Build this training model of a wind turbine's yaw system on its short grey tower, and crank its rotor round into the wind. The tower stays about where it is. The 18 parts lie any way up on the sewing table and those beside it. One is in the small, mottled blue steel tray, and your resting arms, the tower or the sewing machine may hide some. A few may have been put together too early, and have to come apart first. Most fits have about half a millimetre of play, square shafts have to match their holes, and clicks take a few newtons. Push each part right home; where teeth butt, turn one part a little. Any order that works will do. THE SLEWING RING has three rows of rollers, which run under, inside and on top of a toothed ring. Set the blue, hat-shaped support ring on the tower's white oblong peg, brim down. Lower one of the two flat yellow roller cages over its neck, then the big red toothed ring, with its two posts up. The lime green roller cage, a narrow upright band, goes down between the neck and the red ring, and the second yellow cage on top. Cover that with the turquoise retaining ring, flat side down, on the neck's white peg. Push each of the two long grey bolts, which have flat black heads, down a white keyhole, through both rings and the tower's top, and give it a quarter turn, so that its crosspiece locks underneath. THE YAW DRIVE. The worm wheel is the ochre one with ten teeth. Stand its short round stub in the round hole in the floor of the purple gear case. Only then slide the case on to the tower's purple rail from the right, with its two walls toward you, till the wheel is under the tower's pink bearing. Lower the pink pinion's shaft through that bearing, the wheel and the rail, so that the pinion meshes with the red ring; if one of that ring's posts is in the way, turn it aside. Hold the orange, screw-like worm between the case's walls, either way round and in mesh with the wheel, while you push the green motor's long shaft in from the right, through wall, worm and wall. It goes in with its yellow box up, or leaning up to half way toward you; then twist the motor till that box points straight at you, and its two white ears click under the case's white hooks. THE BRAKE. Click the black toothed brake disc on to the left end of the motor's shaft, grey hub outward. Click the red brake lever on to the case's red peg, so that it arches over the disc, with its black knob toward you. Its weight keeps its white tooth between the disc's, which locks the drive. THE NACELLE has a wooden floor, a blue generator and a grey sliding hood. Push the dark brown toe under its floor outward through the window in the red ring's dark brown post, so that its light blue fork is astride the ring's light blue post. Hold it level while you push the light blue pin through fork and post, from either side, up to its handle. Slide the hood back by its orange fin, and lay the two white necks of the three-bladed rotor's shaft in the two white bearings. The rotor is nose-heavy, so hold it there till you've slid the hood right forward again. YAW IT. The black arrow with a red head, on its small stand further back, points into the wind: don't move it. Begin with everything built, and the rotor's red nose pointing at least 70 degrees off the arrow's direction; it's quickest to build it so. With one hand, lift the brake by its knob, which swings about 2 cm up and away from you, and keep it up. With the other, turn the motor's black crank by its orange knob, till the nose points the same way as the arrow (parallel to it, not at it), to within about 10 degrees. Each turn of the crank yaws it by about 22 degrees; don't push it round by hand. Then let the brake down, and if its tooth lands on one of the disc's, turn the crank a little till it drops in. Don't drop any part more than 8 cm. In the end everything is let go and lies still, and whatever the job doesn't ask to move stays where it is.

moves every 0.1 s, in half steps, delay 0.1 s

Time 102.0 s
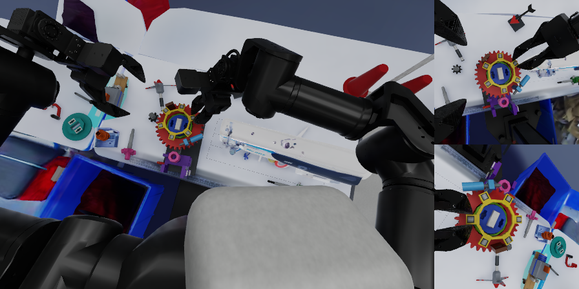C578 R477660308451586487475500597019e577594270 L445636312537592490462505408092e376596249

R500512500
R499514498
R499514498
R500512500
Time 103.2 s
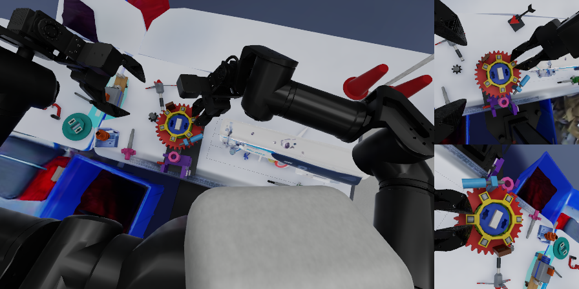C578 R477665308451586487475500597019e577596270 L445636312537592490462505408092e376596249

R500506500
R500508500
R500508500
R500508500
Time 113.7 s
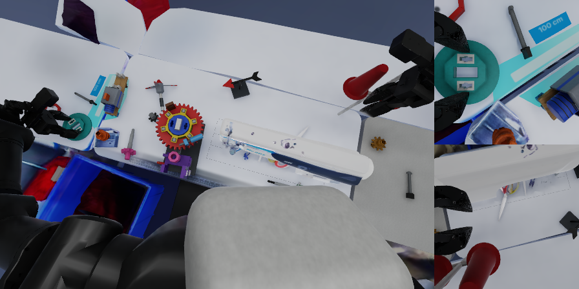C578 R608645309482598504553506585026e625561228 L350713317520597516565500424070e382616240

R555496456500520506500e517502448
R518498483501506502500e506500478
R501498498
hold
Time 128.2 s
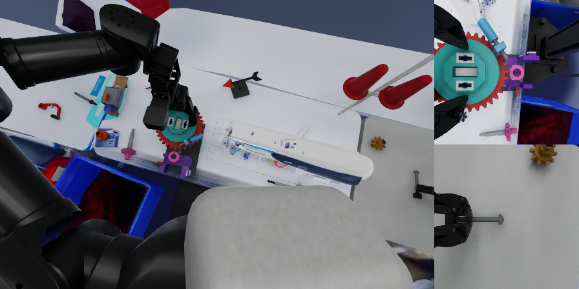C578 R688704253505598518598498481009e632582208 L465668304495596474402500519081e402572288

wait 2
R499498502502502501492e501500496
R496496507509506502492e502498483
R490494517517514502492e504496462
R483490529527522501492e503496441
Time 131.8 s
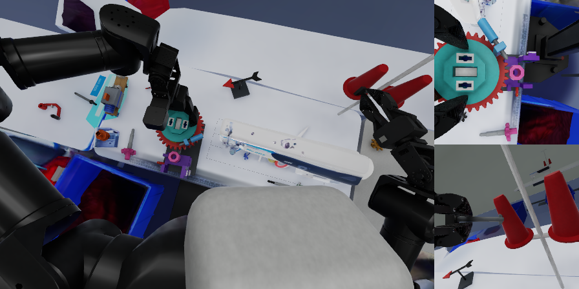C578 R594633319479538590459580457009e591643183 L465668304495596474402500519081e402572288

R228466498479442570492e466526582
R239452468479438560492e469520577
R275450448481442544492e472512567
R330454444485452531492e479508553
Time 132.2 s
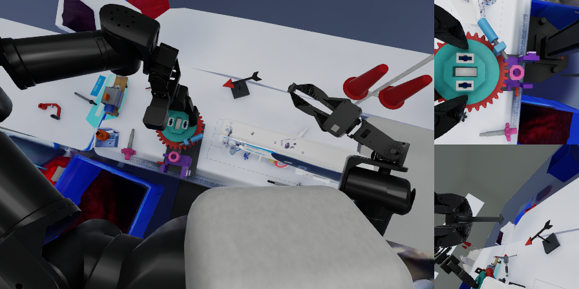C578 R542628317431530566451548427009e585648197 L465668304495596474402500519081e402572288

R396468459490468517492e488504534
R459486484497488505492e496500516
R491494496
hold
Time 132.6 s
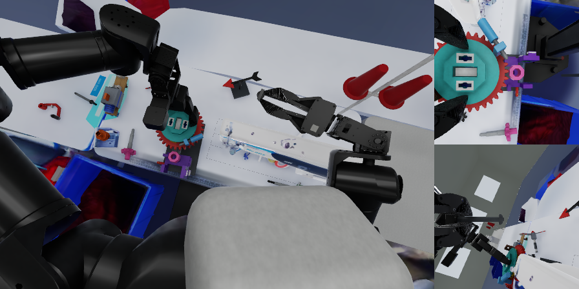C578 R524623310417525550461538416009e582649204 L465668304495596474402500519081e402572288

hold
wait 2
L507478517502500501500e507490502
L520422559511502501500e522464511
L542346605521506501500e541432516
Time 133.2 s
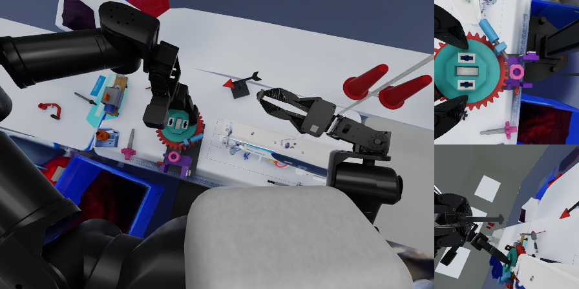C578 R524623310417525550461539416009e582649204 L465664306494597475402499519081e404570289

L560284625529508499500e555408512
L567258611532512496500e559400503
L556280578530512494500e550410493
L538350544521508494500e533438491
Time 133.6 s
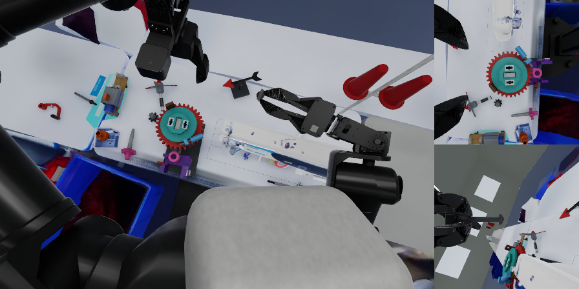C578 R524623310417525550461539416009e582649204 L475624326493599491403495525081e413555291

L517436518510504497500e513472494
L503486505
hold
hold
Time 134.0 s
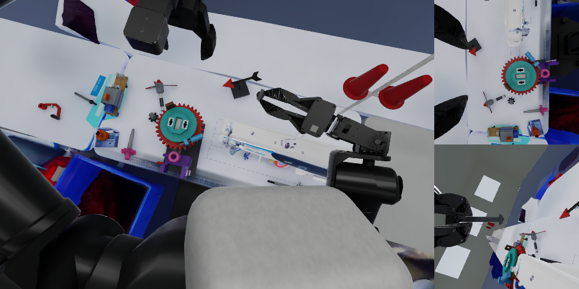C578 R524623310417525550461539416009e582649204 L478610329495600498404495528081e417548290

hold
L530494490501502498500e511492501
L602482463509508494500e540472502
L676468424515518488500e573450501
L708464389519528485500e592438496
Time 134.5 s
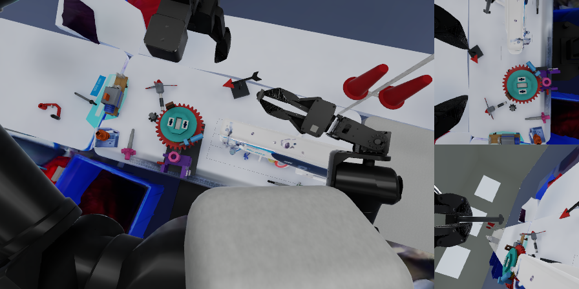C578 R524623310417525550461539416009e582649204 L491609325498600502404498529081e421545290

L684478383517528487500e589444491
L619490410513520493500e563462489
L547496459505510497500e528484495
L510498491
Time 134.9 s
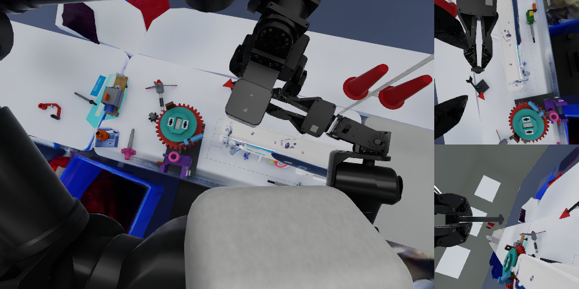C578 R524623310417525550461539416009e582649204 L522605306507599510410502543081e436536289

hold
hold
hold
L501502502500500500460
L501506502500498500460
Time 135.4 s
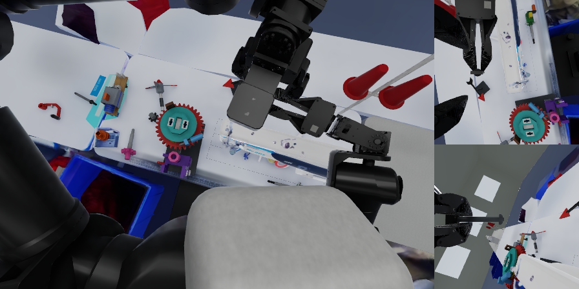C578 R524623310417525550461539416009e582649204 L522605306507599511410502544078e436535288

L501510502500498500460
L500512500500500500469
L500514500500500500481
L498512501500500500489
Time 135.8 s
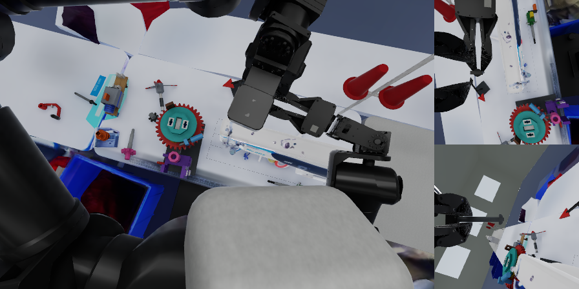C578 R524623310417525550461539416009e582649204 L523607306508599511410502543032e436536289

L499522502
L501528502
L500530500
L500522500
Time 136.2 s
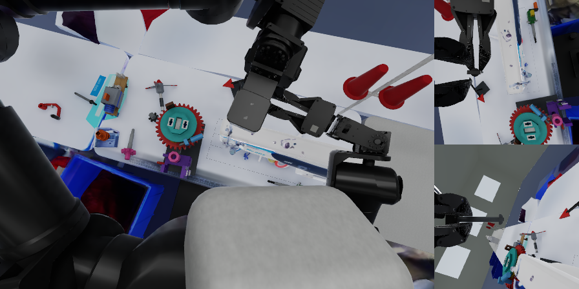C578 R524623310417525550461539416009e582649204 L523610307508599511410502544025e436537290

L500518500
L500514500
L500514500
L500514500
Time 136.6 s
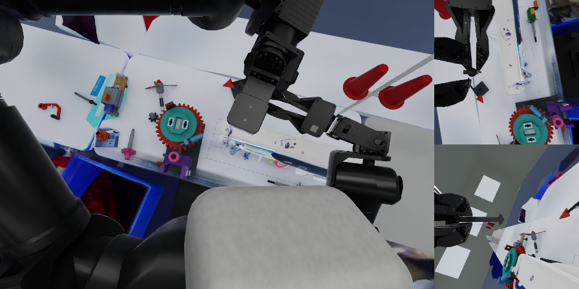C578 R524623310417525550461539416009e582649204 L523613307508599511410502543025e436538290

L500510500
L500510500
L502512499
L500510500
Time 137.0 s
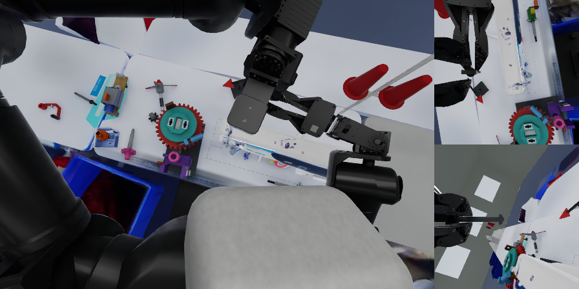C578 R524623310417525550461539416009e582649204 L523615307508599511410502543025e436539291

L499506498498500501474
L500504500500500500474
L500502500500498500483
L500502500500498500493
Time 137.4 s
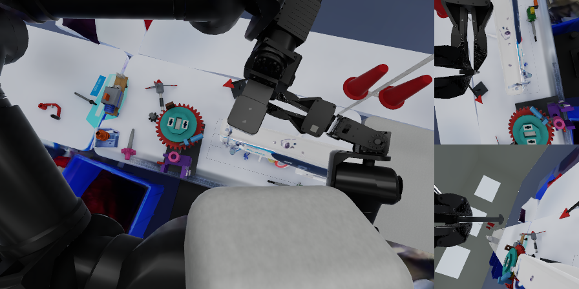C578 R524623310417525550461539416009e582649204 L523616307508599511410502543008e437539291

L500502500500500500493
L500502500500500500493
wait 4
R500500500500500500514
R500500500500500500514
R500500500500500500512
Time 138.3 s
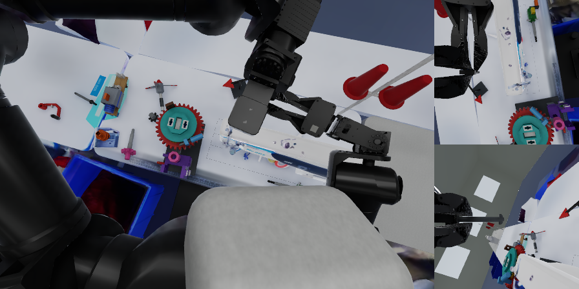C578 R524623310417525550461538416014e582649204 L523616307508599511410502543008e437539291

R500500500500500500505
hold
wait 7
R521498494e497502495
R561494480498504499500e491504482
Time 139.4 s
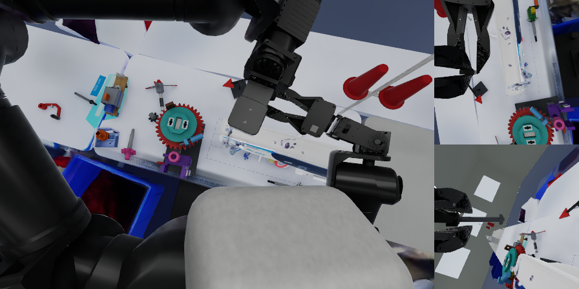C578 R525623310417525550461539416021e582649203 L523616307508599511410502543008e437539291

R574496476498508499500e489504476
R546498488499506498500e493502483
R514502496
hold
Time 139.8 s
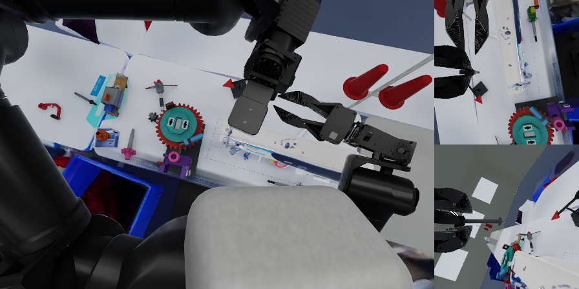C578 R534622306419526552460538417021e581650200 L523616307508599511410502543008e437539291

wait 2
R505504503501502498500e504498499
R511512511504504493500e517494493
R524526521507506486500e536486486
R534540526508508477500e555478481
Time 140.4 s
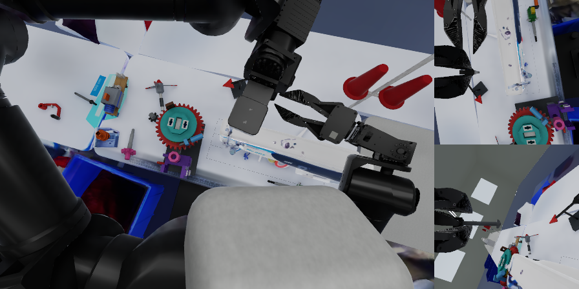C578 R536623308421528554459542419021e584648199 L523616307508599511410502543008e437539291

R543548530513508472500e568468476
R549552530518506468500e579458471
R555558529520504466500e587446469
R557556520519502464500e591432470
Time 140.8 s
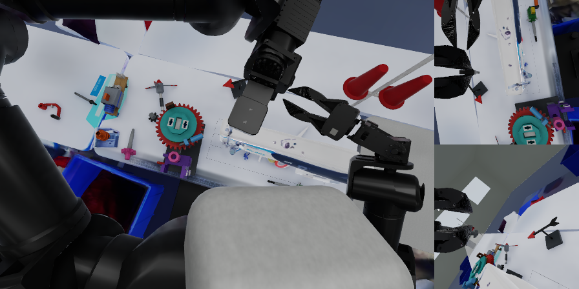C578 R544630315430535562466560428021e597641195 L523616307508599511410502543008e437539291

R554552510521498463500e592420471
R551548499524492465500e588408472
R548548487520488468500e583398478
R545544476518484473500e576390484
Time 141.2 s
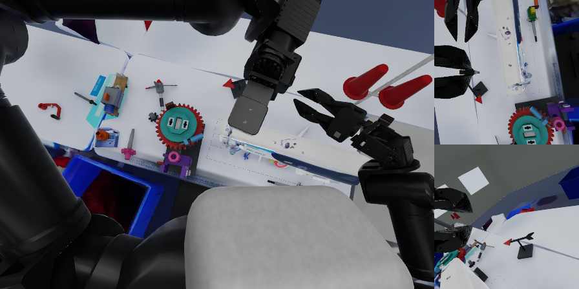C578 R554637317437538567485579441021e615625189 L523616307508599511410502543008e437539291

R542536462517480477500e565386489
R541532452513480480500e554384494
R539526446508480483500e543386499
R537520443503480489500e533392506
